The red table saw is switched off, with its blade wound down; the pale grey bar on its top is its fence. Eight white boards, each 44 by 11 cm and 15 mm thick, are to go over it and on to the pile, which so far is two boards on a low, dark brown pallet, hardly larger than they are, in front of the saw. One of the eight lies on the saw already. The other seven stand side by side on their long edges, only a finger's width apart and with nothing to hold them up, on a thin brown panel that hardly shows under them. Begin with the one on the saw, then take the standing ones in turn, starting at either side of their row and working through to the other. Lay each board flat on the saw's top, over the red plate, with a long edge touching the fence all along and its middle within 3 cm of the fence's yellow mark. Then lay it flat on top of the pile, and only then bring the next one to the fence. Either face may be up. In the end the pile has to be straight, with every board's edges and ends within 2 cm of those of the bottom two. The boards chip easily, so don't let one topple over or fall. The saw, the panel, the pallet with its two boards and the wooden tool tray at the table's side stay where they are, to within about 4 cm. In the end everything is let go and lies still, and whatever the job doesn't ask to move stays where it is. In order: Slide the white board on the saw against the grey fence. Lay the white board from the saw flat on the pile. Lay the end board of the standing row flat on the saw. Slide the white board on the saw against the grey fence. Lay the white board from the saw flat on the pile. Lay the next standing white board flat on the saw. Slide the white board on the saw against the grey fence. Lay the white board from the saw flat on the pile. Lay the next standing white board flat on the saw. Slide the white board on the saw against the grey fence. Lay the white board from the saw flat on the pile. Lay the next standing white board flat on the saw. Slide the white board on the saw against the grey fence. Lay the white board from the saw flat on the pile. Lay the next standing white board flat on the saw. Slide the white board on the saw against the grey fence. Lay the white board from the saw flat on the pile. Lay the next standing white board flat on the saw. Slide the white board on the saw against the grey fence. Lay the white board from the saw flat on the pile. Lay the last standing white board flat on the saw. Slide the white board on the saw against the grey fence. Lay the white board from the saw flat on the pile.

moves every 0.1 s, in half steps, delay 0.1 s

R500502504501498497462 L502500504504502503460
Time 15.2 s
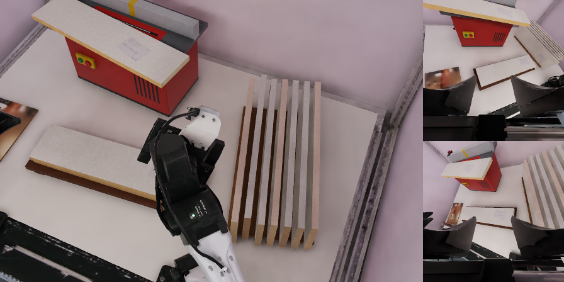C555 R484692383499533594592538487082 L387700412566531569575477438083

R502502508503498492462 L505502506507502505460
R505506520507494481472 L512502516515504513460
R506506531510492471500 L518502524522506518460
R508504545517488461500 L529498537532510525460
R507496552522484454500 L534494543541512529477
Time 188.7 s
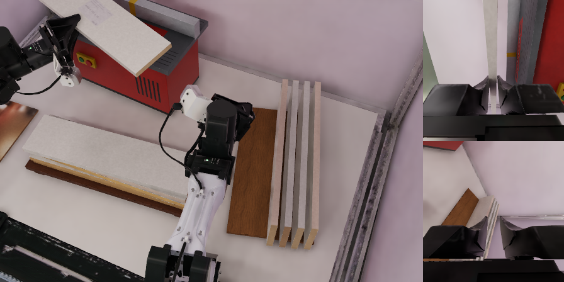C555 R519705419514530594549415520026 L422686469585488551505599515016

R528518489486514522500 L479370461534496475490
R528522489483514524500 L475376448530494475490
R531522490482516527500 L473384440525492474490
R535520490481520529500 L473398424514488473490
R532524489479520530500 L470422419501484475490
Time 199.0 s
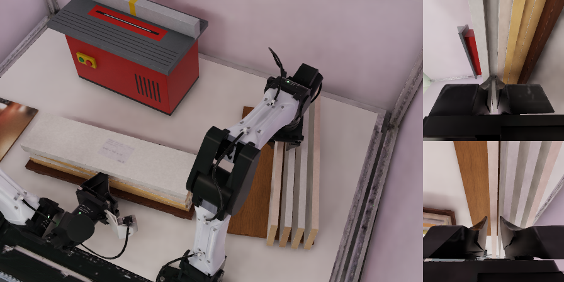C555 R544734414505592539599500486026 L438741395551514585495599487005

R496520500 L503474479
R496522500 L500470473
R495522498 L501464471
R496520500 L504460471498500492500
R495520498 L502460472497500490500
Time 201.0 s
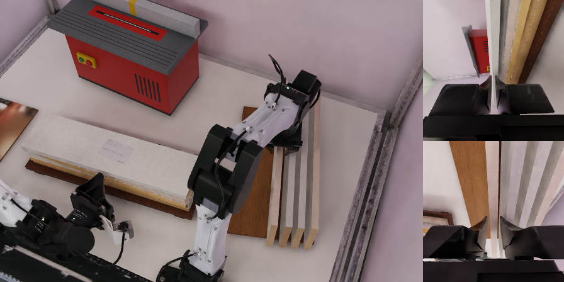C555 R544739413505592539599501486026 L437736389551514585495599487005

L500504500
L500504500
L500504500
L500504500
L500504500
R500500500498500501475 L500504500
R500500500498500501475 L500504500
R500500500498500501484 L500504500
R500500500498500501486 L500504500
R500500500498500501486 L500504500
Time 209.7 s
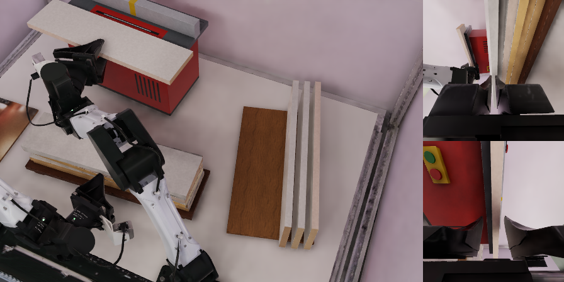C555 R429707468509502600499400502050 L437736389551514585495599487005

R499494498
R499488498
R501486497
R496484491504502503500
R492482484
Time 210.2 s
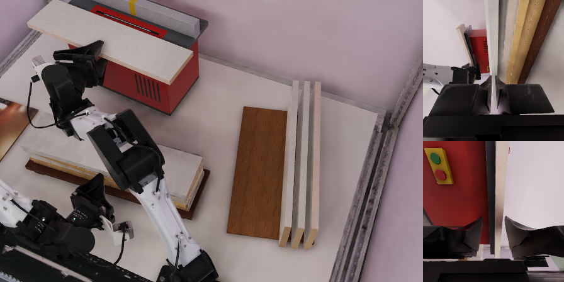C555 R428707468508502600499400502050 L437736389551514585495599487005

R486482476503506501500
R484480472503506501500
R491478473501510502500
R498478477501510502500
R506476480502512504500
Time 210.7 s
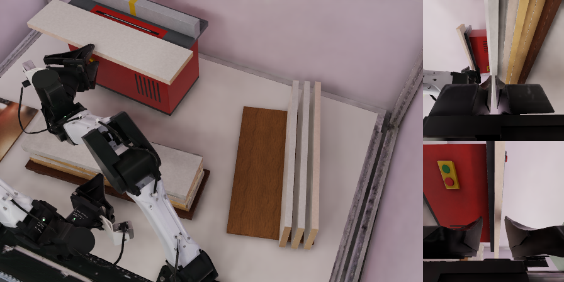C555 R423707463506502600499400502050 L437736389551514585495599487005

R511476486501512502500
R508478485501512502500
R506476484501510502500
R503476483501510502500
R505476487501508502500
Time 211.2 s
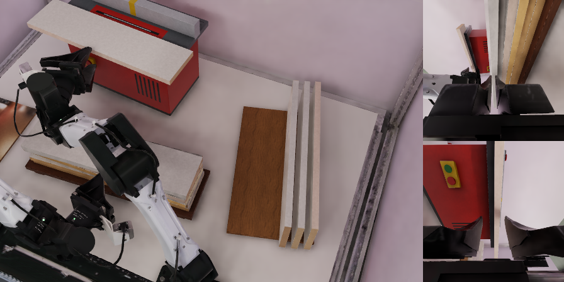C555 R421707461508502600499400502050 L437736389551514585495599487005

R508476489501508502500
R513476494501508502500
R514476498501508502460
R514476498501508502460
R513476496501508502461
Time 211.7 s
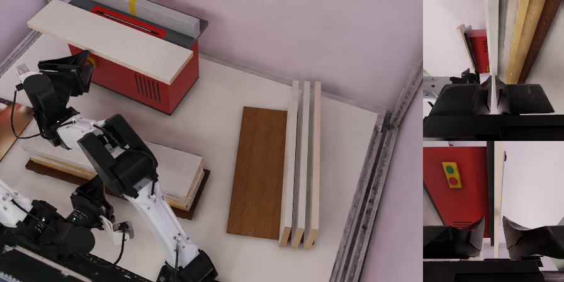C555 R421707460509502600499400502012 L437736389551514585495599487005

R512476497502506504488
R508476498504504503496
R504474500504502505500
R503478501
R503486501
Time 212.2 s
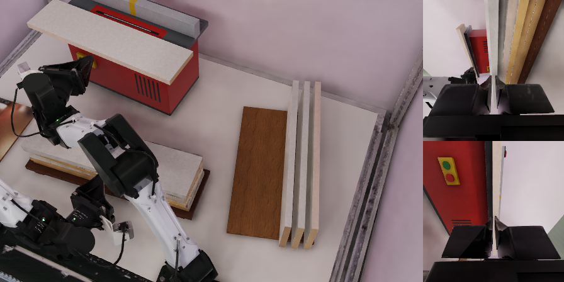C555 R422705460512501599499400501000 L437736389551514585495599487005

hold
R501506502
R501508502
R501508502
R501508502
R501508502
R500508500
R501508502
R498508501
R500508500
R498508501
R500506500
R498506501
R502506508
R507506514499496498500
R515506531499492498500
R522506545499488498500
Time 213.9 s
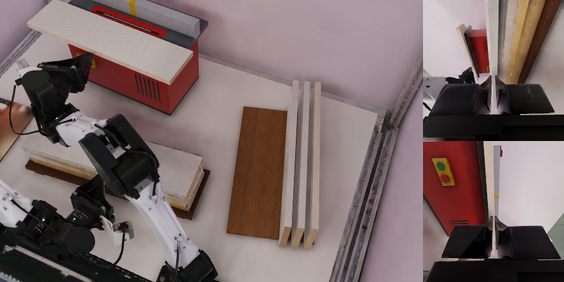C555 R422703460511501599500400501000 L437736389551514585495599487005

R533506560499484498500
R534504566499480498500
R531506565499476498500
R529504566499474498500
R526504559499474498500
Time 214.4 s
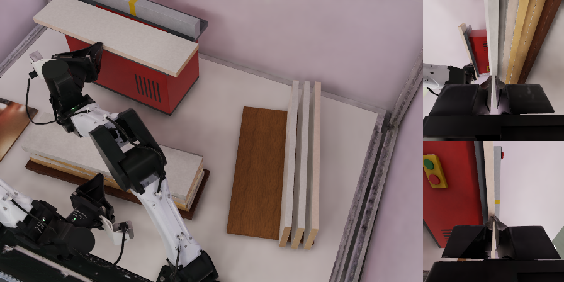C555 R428703470503501600500400501000 L437736389551514585495599487005

R521506552499474498500
R513506540499478498500
R508506530499484498500
R514506524499490498500
R520506519
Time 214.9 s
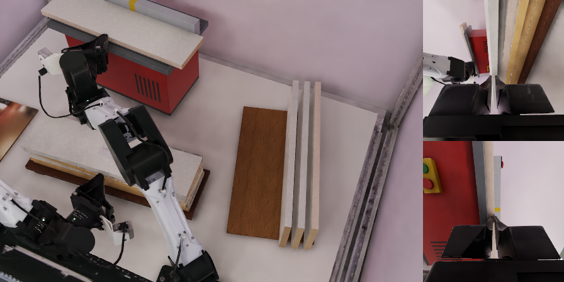C555 R429703476488501599500400501000 L437736389551514585495599487005

R524506517
R527506516
R524506508499508498500
R521506501499512498500
R513506481499520498500
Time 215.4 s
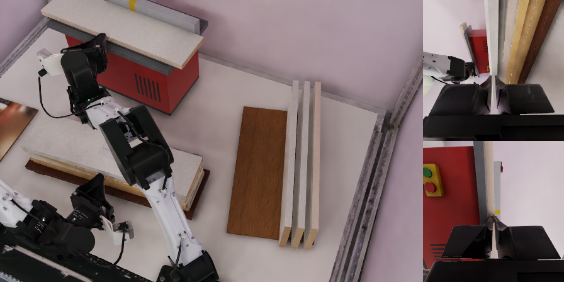C555 R428703476485501599500400501000 L437736389551514585495599487005

R505508460499526498500
R509506431497528499500
R512506410497522499500
R504492420500512500500
R522486425501502502540
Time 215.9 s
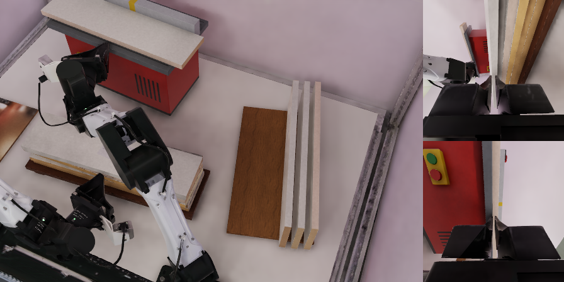C555 R431706467496503600497400503000 L437736389551514585495599487005

R540478434504494505540
R549478432504490505540
R552464437509482509521 L499494503
R557458448511478510517 L495486504500502500500
R565468451509474509509 L495480507
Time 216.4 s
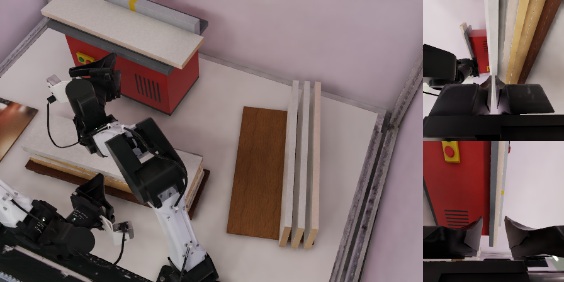C555 R440707455492505600496400505054 L437736389551514585495599487005

R567474455508472507500 L488464517501506497505
R562476457507470505500 L484444523500508496505
R556478460507468505500 L482430531501510493500
R556480464506468504500 L484420541500512491506
R555484467506468504500 L481420553503514492506
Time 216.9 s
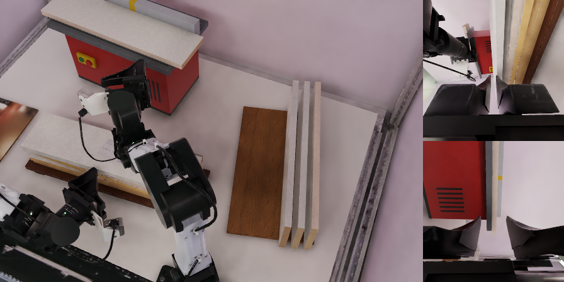C555 R458705447482504598498400503058 L434731391556513582493599489009

R556488469505466502500 L478420564504516494505
R556492478505466502500 L477422569504518494508
R555494485503466501500 L481424571504522494507
R551494491503466501500 L483432570506524495505
R538498506502468499500 L484442572507526497505
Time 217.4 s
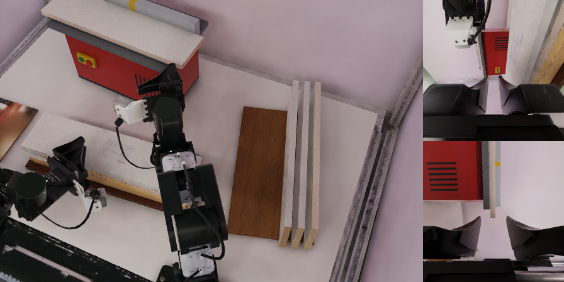C555 R478703443470501595499400501058 L426718406562510578497599490021

R531500518502470499500 L485450571508528498500
R523502529500472500500 L488452572508528498500
R510504544500476500500 L491458573509530500508
R499496554502480499500 L494466571510532502507
R490490558504482500500 L495474569509534505505
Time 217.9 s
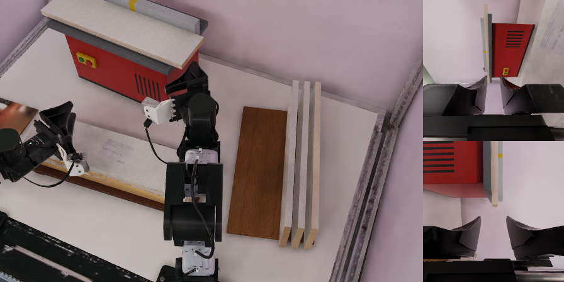C555 R488705447461503592499400503058 L420709423568505573500600493033

R481490553504486500500 L501480566509534505507
R480492550504490500500 L504480564509536505507
R475494545503494501500 L506480564508538503505
R473492540 L511478565507538501500
R473494537 L517474567508536498500
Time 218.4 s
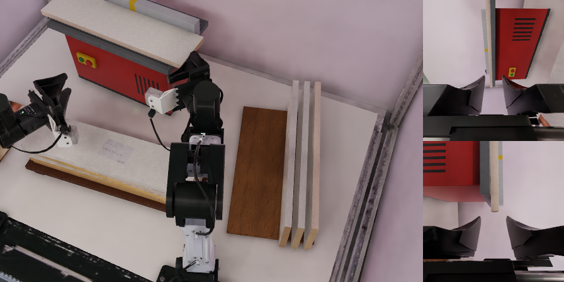C555 R488705455457502590499400501058 L414708441574507567497600494039

R469496533 L524462568511536495500
R469498528 L528446573515534490508
R475500526 L532434576518532487508
R480498523 L533432573520528486506
R483496519 L533438564520524486500
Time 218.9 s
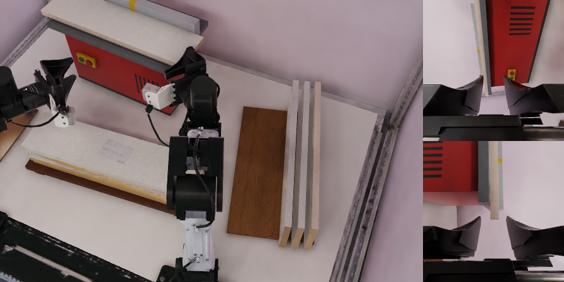C555 R485705457456501590499400501058 L415713456580511558493599490046

R484498517 L530442554520520486500
R483498515 L527444547521516488500
R483498515 L522444541519512489500
R485498514 L515442531520508490500
R486498513 L512444525518506491500
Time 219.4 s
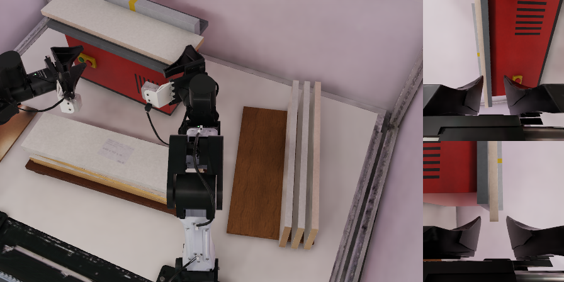C555 R484704459455501590499400501058 L420712466585508552495600492047

R495502507 L510450526516506492500
L509454529514504493500
L508458530514504493500
L507458528514502493500
L508456525514502493500
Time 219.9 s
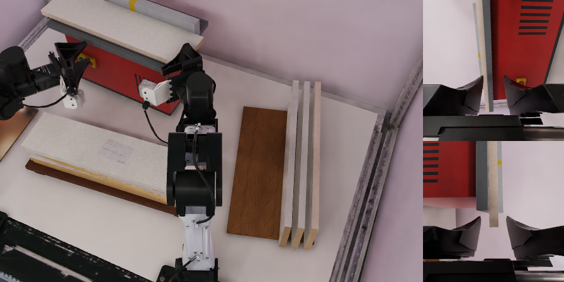C555 R483705460456501590499400501058 L421712469586507551496600493047

L508456525514502493500
L505454520514502493500
L502454517514502493500
L500454513514502493500
L500454513514502493500
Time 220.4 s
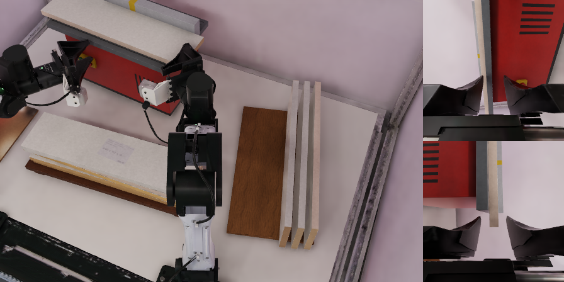C555 R483705460456501590500400501058 L422712470586507551496600493047

L500454513514502493500
L500456513514502493500
L499460512513502494500
L501474506509502496500
L501490502
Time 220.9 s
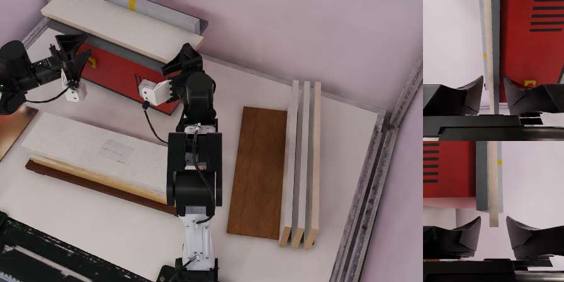C555 R483705460456501590500400501058 L422707472586501550499600499047

hold
L500504500
L498504501
hold
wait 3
R500500500500500500460
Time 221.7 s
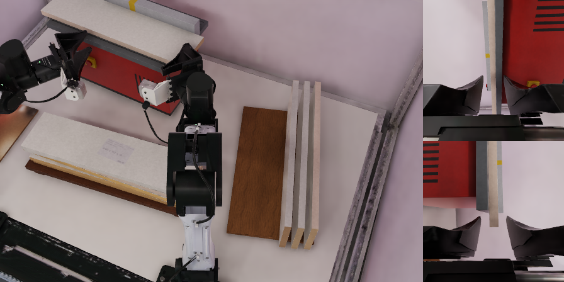C555 R483705460456501590500400501058 L422706472587500550500600500047

R499500498500500500460
R499500498500500500460
R499500498500500500480
R500498500502500499485
R499498498502500499486
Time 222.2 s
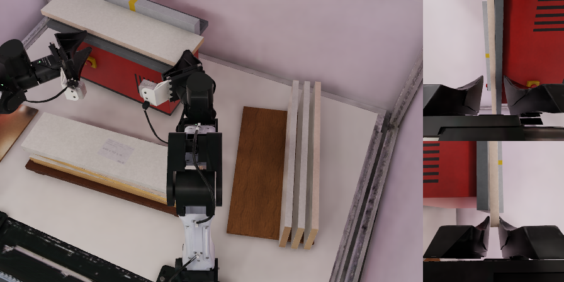C555 R483705460456501590500400501015 L422706472587500550500600500047

R499498498502500499486
hold
R495494494
R489490487502504499490
R477480471500510500490
R465472455500516500490
R452468437500524500490
R447466426500528500490
R462472445503522501490
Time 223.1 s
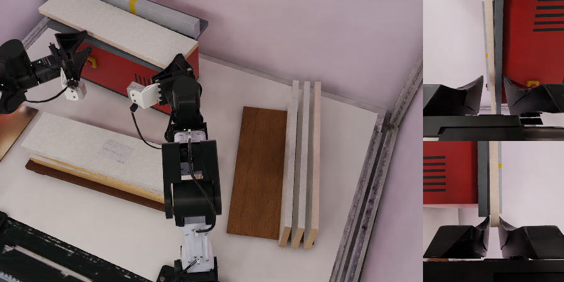C555 R476703453464503593499400503015 L422706472587501550499600500047

R466478448504522500490
R471482454505522502490
R472484451505524502490
R476486454505524502490
R486488462504522500490
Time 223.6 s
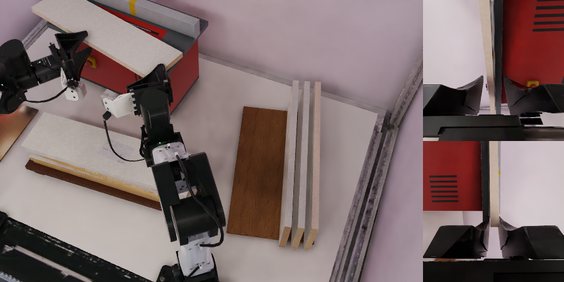C555 R466703445473503596499400503015 L422707472587501550499600500047

R492490469504518500490
R496490473504516500490
R499492476504514500490
R503492479503512501490
R503494479503512501490
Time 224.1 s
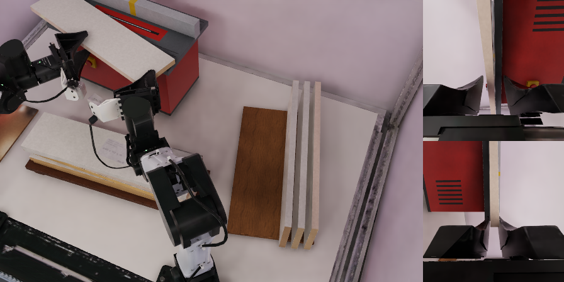C555 R462703442478503598499400502015 L422707472587501550499600500047

R501494479503512501490
R501496479503512501490
R506496484503510501490
R509494487503508501490
R513494489503508501530
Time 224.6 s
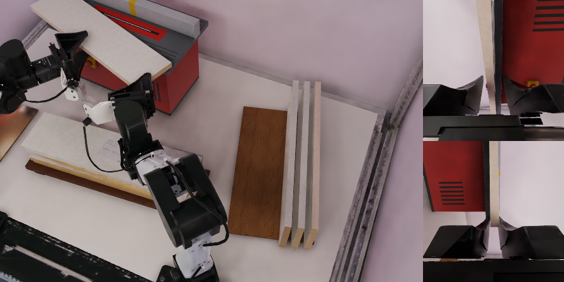C555 R460704440481502598499400502015 L422707472587501550499600500047

R513494489503508501530
R514494491503506501527
R509494491
R505496491
R504496494
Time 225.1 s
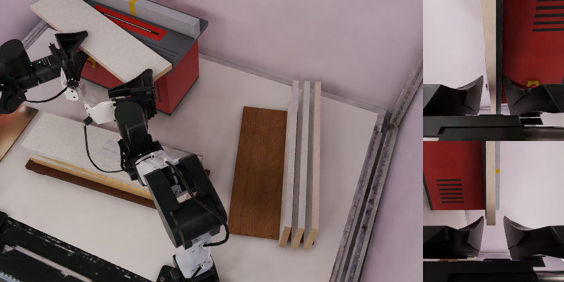C555 R462703439484502599500400502044 L422707472587501550499600500047

R500496496
hold
hold
hold
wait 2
R508502494 L500500500498500501460
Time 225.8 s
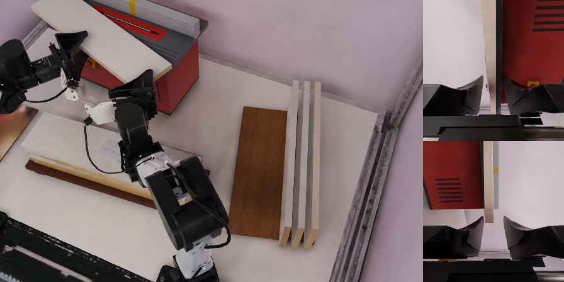C555 R462703439484501599500400501044 L422707472587501550499600500047

R516502488 L500500500500500500460
R542500471 L500500500500500500465
R561498462498502501500 L500502500498500501486
R556498469 L500502500498500501485
R565504473495504503481 L502502499498500501486
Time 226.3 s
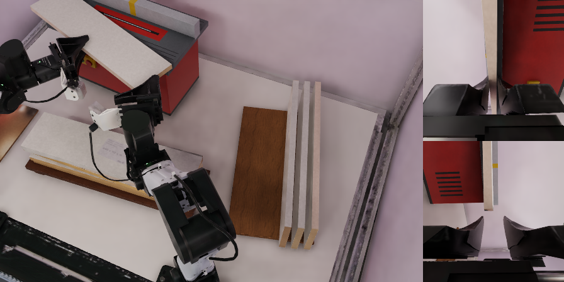C555 R469701432486498599501400499044 L422706472587500550499600500016

R567516477489504505481
R580530473484504508486
R559526480484502508500
R558526483484504512500
R560532487478504515500
